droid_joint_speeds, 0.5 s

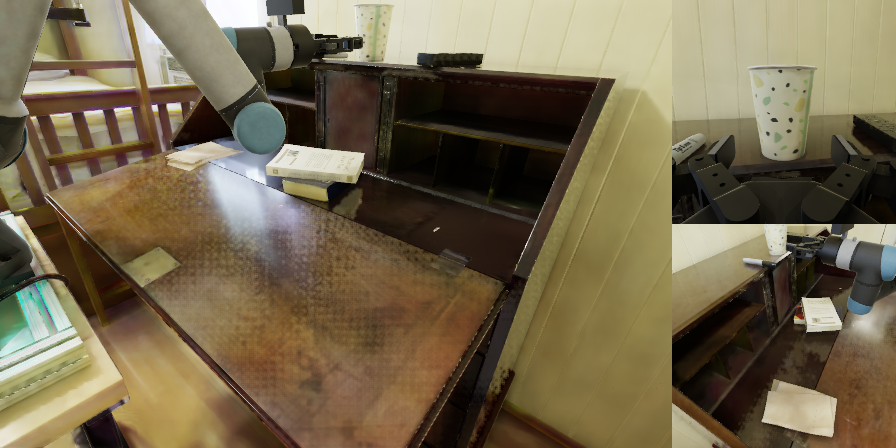R joints -208 -58 115 -242 -70 2, 686 -114 292, 99 -13 7, -13 -99 0, 85. Camera 70 -665 294, 65 59 -47, 68 -73 2

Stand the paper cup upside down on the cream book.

[0.03, 0.00, -0.08, 0.16, -0.03, -0.03, 0.01]
